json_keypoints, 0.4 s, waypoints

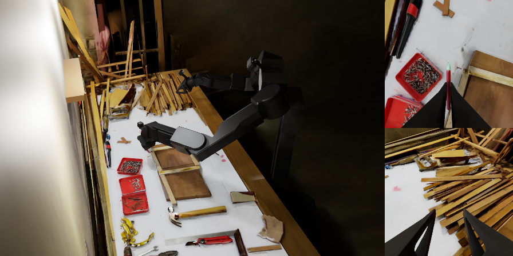R 528 -419 146, 81 -7 -58, -8 -100 0, 53. L 605 135 92, 30 -24 -92, -71 -70 -5, 7. Camera 153 1562 1228, 12 -82 -56, -99 -14 0
{"right": {"points": [430.6, -411.3, 215.8, 531.0, -382.9, 146.2, 525.2, -455.9, 146.4]}, "left": {"points": [569.3, 164.0, 202.6, 595.5, 125.7, 91.1, 614.5, 144.3, 92.4]}}

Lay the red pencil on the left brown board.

{"right": {"points": [430.6, -411.3, 215.8, 531.0, -382.9, 146.1, 525.1, -455.6, 146.2]}, "left": {"points": [439.1, 236.1, 198.1, 471.7, 205.1, 86.4, 483.4, 221.8, 87.0]}}
